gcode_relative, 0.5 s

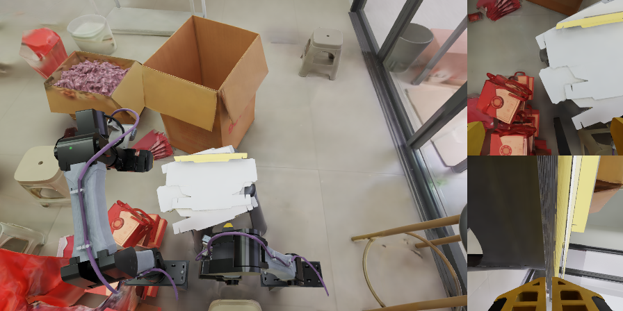R 166 -11 490, 98 3 -19, 19 6 98, 0. L 269 274 808, 45 -3 -89, -7 -100 0, 92. Camera -113 -43 1435, 54 1 -84, 1 -100 -1

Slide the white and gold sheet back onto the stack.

T1 G91 G1 X-0.1 Y-0.3 Z-0.5
T2 G91 G1 X0.0 Y0.0 Z0.0 A0.0 B0.0 C0.0 S92.8
